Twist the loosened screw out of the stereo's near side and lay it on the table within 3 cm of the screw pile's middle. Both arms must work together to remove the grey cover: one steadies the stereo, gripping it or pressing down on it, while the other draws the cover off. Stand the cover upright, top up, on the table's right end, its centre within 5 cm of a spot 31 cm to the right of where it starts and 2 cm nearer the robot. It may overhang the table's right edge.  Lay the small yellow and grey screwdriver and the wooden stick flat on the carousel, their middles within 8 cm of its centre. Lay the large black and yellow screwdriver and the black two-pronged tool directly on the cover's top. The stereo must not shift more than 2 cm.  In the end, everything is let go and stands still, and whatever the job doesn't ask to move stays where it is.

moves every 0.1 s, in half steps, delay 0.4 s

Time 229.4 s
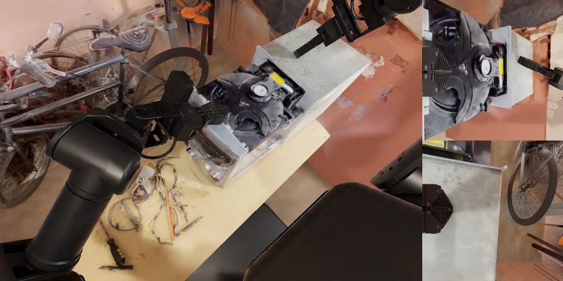C565 R577627389472589536578499563000e609512301 L515620328567553551560502420000e436604224

L482534495491496504500
L482534495491496504500
L482534495491496504500
L482534495491496504500
L482534495494496504500
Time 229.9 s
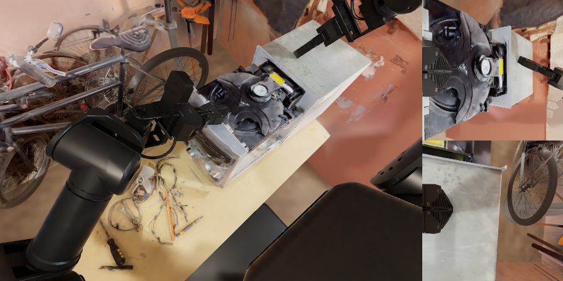C565 R577627389472589536578499563000e609512301 L515620328567553551560502420000e436604224

L482534495494496504500
L482534495491496504500
L482534495491496504500
L482534495491496504500
L482534495494496504500
L482534495494496504500
R499506497 L482534495491496504500
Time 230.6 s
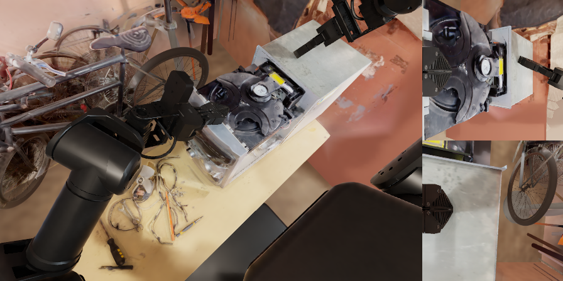C565 R577627389471589536578499563000e609512302 L515620328567553551560502420000e436604224

R497510496 L482534495491496504500
R497512496 L482534495491496504500
R501510494 L482534495492496503500
R505510494 L482534495492496503500
R507512495 L482534495493496505500
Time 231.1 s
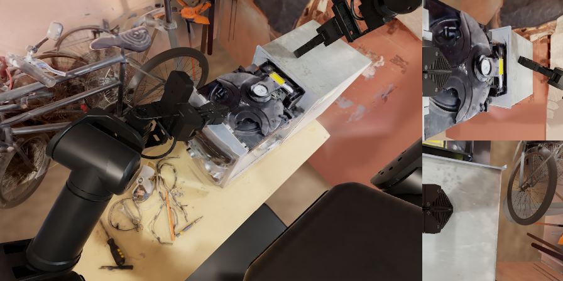C565 R577627389472589536578499563000e609512302 L515620328567553551560502420000e436604224

R511512496 L482534495493496505500
R513512496 L482534495491496504500
R516512495 L482534495491496504500
R513512493 L482534495492496503500
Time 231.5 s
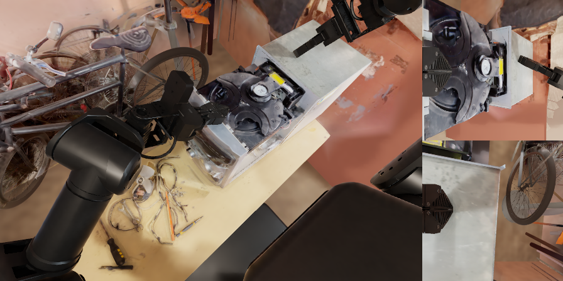C565 R577627390471588537577499563000e609512302 L515620328567553551560502420000e436604224

R513512493 L482534495494496504500
R514512494 L482534495494496504500
R516512495 L482534495491496504500
R513512496 L482534495491496504500
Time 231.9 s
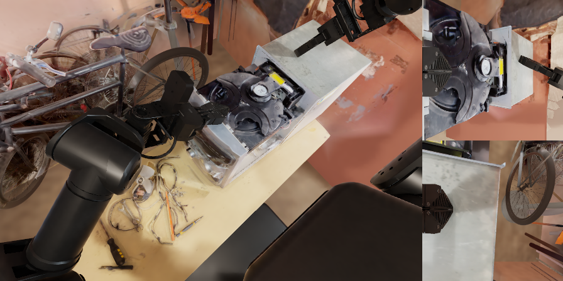C565 R578627390471588537577499563000e610513302 L515620328567553551560502420000e436604224

R513512496 L482534495491496504500
R514512494 L482534495493496505500
R516512495 L482534495493496505500
R513512493 L482534495491496504500
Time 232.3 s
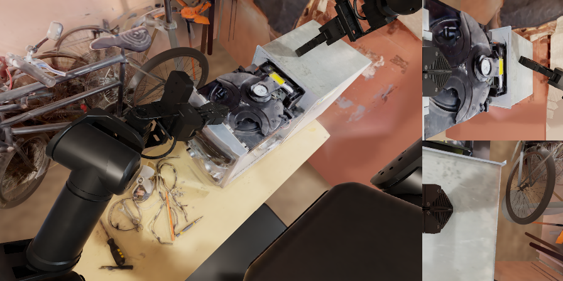C565 R579627390471588537577499563000e610513302 L515620328567553551560502420000e436604224

R510512494 L482534495492496503500
R508512493 L482534495494496504500
R508512493 L482534495493496505500
R508512493 L482534495491496504500
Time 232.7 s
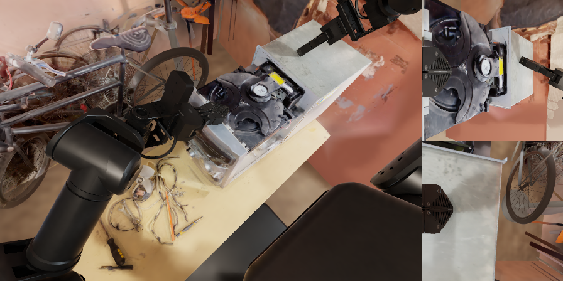C565 R580627391471588537577499563000e611513302 L515620328567553551560502420000e436604224

R508512493 L482534495491496504500
R508512493 L482534495491496504500
R506512492 L482534495493496505500
R507512490 L482534495494496504500
R506490492 L482534495492496503500
R506468492 L482534495491496504500
R480460530494502499524 L482534495491496504500
R449460573492502498524 L482534495491496504500
R430484594488500496540 L482534495494496504500
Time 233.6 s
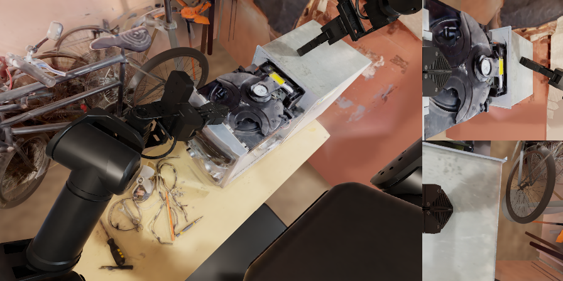C565 R581627391471588536577499563000e610513303 L515620328567553551560502420000e436604224

R424504601485500495538 L482534495494496504500
R427520595486502493540 L482534495491496504500
R427526591489502495538 L482534495491496504500
R448548554493500496527 L482534495491496504500
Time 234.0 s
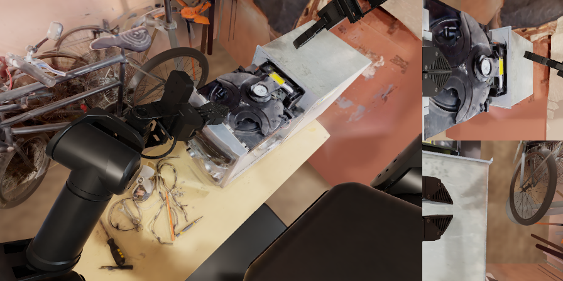C565 R575622397472591530579504562022e601515308 L515620328567553551560502420000e436604224

R470570523499498497515 L482534495491496504500
R487564500500498500506 L482534495493496505500
R491550495 L482534495494496504500
R493526496 L482534495492496503500
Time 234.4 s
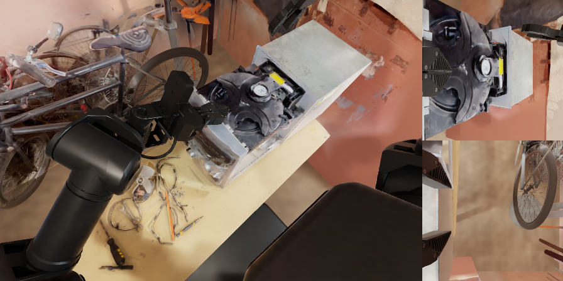C565 R562625414475595520580508560070e582532324 L515620328567553551560502420000e436604224

R494508499 L482534495491496504500
R496500500 L482534495491496504500
R496500500 L482534495491496504500
R496500500 L482534495494496504500
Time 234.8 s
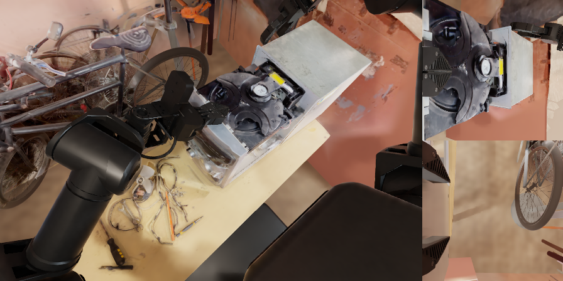C565 R559637415476595520579507560080e579538328 L515620328567553551560502420000e436604224

R496500500 L482534495494496504500
L482534495491496504500
L482534495491496504500
L482534495491496504500
L482534495492496503500
L482534495494496504500
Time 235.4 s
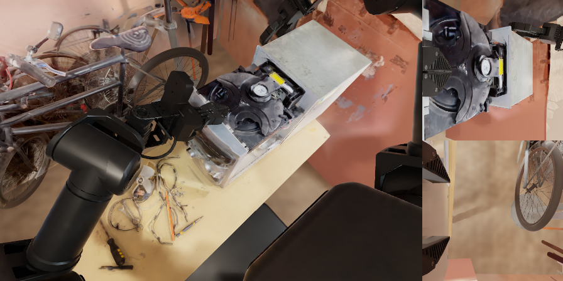C565 R559637415475595520579508560080e579538328 L515620328567553552560502420000e436604224

R501498498 L482534495493496505500
R504496497 L482534495491496504500
R506496496 L482534495491496504500
R511496496 L482534495491498504500
R513498497 L482534495493498505500
R514500498 L482534495494496504500
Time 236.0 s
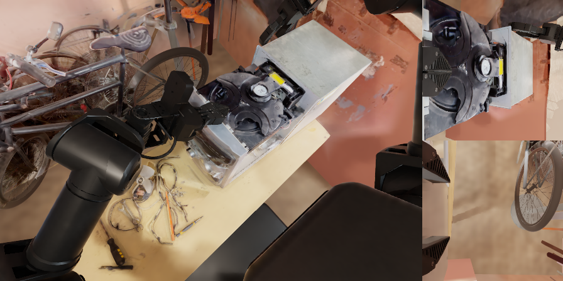C565 R559637415475595520579508561080e579538328 L515620328567553552560502420000e436604224

R516502499 L482534495494496504500
R516504499 L482534495492496503500
R514504498 L482534495491496504500
R513502497 L482534495491496504500
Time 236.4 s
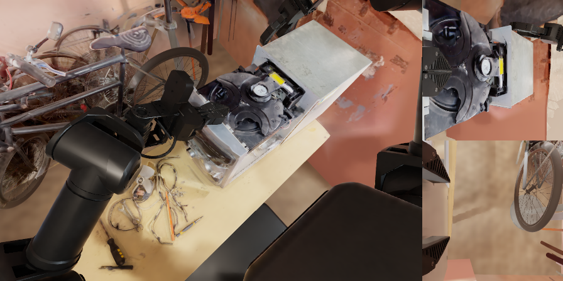C565 R559636415475595520579508561080e580537327 L515620328567553551559502420000e436604224

R514502498 L482534495491496504500
R517502497 L482534495493496505500
R517502497 L482534495493496505500
R513502497 L482534495494496504500
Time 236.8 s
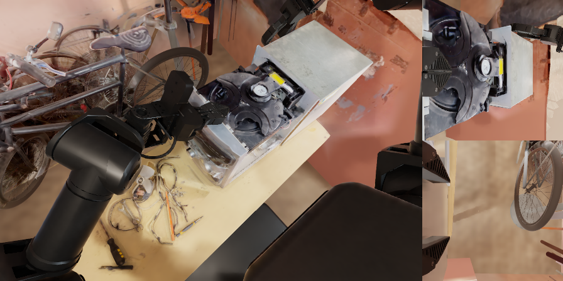C565 R561637415475595521579508561080e581537327 L515620328568553551559502420000e436604224

R512502499 L482534495492496503500
R514502498 L482534495491496504500
R516502499 L482534495491496504500
R516502499 L482534495491496504500
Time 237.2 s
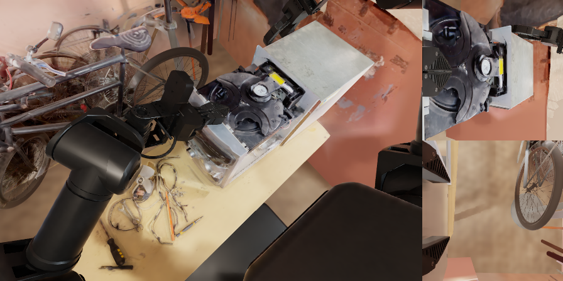C565 R562637415475595521579508561080e582536327 L515620328567553551559502420000e436604224

R513502497 L482534495494496504500
R513502497 L482534495494496504500
R514504498 L482534495491496504500
R517504497 L482534495491496504500
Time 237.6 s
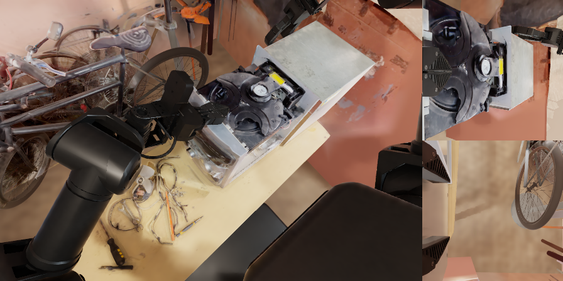C565 R564637415475595521579508561080e582536327 L515620328567553551559502420000e436604224

R517502497 L482534495491496504500
R513502497 L482534495491496504500
R513502497 L482534495493496505500
R514502498 L482534495494496504500
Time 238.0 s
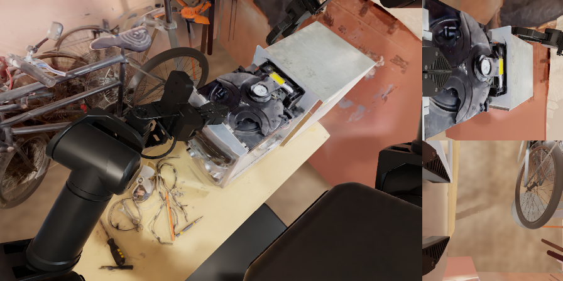C565 R565637415475595521579508561080e583536327 L515620328567553551559502420000e436604224

R516502499 L482534495492496503500
R516502499 L482534495491496504500
R514502498 L482534495491496504500
R510502498 L482534495491496504500
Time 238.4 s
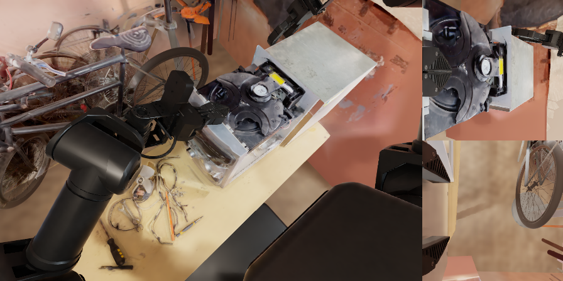C565 R566637415475595521579508561080e584536327 L515620328567553551559502420000e436604224

R508502497 L482534495494496504500
R505502498 L482534495494496504500
R505502498 L482534495491496504500
R505502498 L482534495491496504500
